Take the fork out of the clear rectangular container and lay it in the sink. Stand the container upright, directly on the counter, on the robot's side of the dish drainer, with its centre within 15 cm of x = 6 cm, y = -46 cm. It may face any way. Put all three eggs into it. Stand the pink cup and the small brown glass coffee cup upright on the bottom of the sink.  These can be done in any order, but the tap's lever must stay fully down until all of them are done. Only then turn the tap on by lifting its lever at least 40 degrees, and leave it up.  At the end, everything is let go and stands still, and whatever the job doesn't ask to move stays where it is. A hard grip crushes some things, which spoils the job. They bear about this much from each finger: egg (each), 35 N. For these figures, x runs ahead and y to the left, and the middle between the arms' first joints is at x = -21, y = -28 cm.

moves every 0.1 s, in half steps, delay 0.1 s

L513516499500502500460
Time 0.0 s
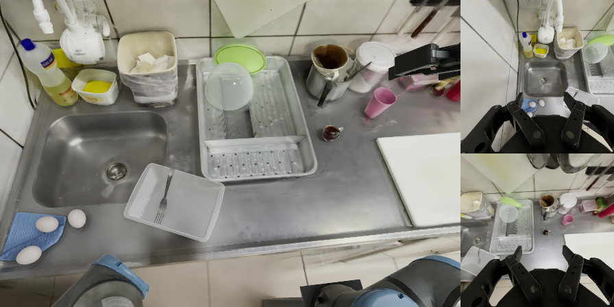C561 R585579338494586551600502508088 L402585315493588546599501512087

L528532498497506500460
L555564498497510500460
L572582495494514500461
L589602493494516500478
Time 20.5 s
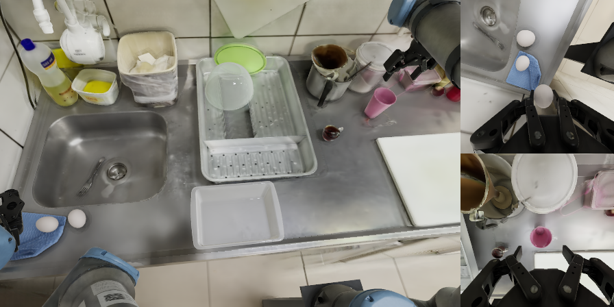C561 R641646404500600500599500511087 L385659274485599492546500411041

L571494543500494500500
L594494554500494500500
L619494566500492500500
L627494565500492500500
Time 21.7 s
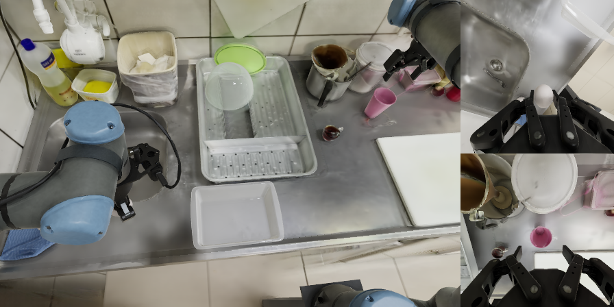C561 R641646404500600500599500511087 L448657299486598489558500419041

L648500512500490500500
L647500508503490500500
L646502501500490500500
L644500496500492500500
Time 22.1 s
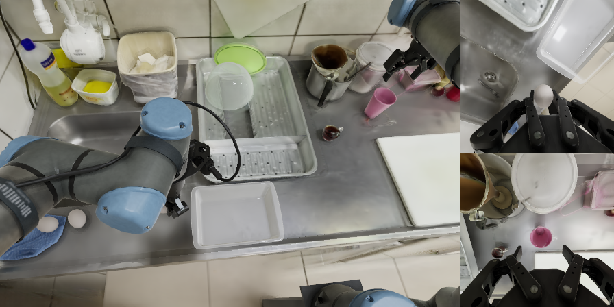C561 R641646404500600500599500511087 L474658301486598489563500423041

L625502493500492500500
L608500489500494500500
L574500491
L554500493500498500500
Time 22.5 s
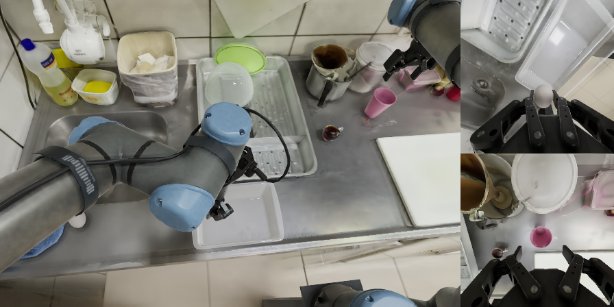C561 R641646404500600500599500511087 L494658300487598488567500426041

L524500497
L511500500
hold
hold
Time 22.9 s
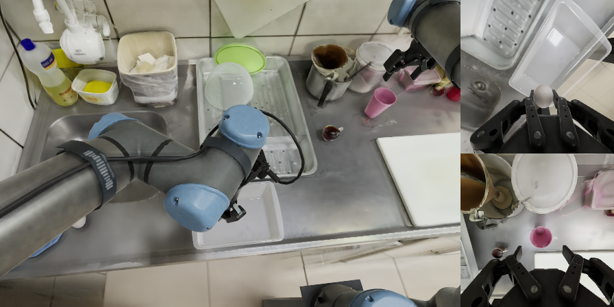C561 R641646404500600500599500511087 L500658299487598488567500426041

hold
L501522501
L500548500
L499582499
L497598497
L499592499
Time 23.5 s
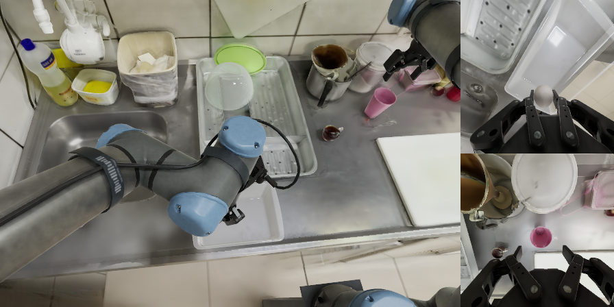C561 R641646404500600500599500511087 L500667299487598488567500426041

L499576499
L500554500
L499546499
L499526499500500500507
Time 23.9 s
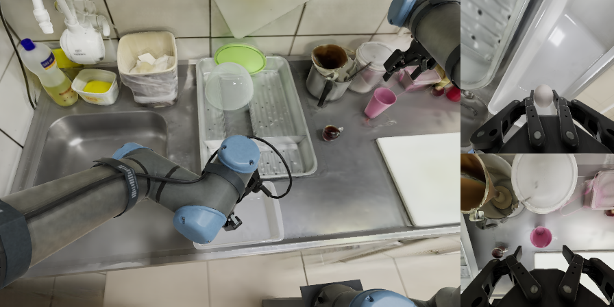C561 R641646404500600500599500511087 L500680299487598488567500426041

L499512499500500500507
L499500499500500500507
hold
hold
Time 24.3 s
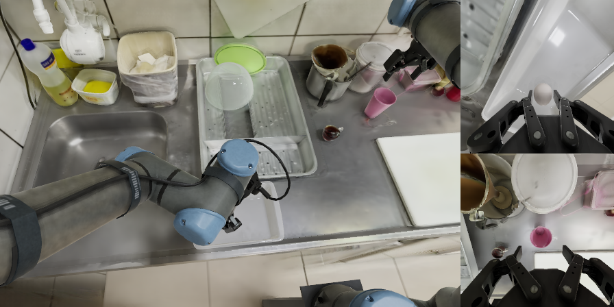C561 R641646404500600500599500511087 L500683299487598488567500426048

hold
L500478500
L500456500
L501416501
L501394501
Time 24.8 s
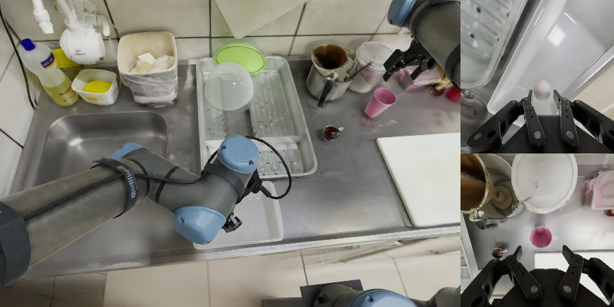C561 R641646404500600500599500511087 L500678299487598488567500426048

L479394506501504499500
L456412508500510497500
L406448514502520496500
L376472517503526494500
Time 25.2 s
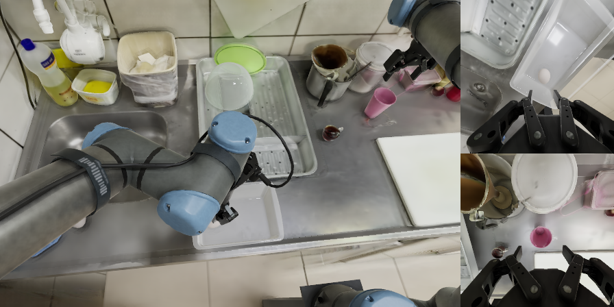C561 R641646404500600500599500511087 L495661300487599489564499424048

L352492521503532494500
L354494522502534493500
L352496515502538493500
L351498511503538492500
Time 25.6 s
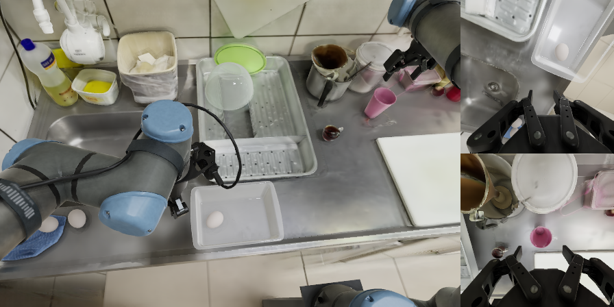C561 R641646404500600500599500511087 L470658303489599492548498412048

L351500502503538492508
L350502498503536492508
L350504489503534494507
L352504485503532494500
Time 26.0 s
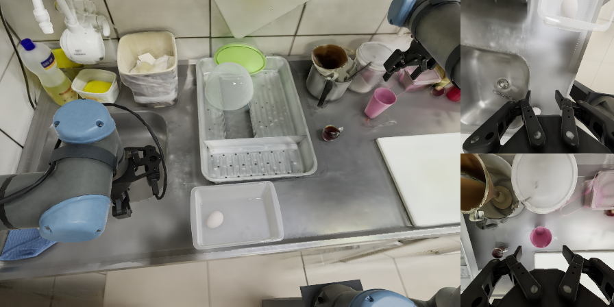C561 R641646404500600500599500511087 L446659303493600495529498404056

L352504480503530494500
L352506477502530493500
L357508473502528493500
L358508471503528494500
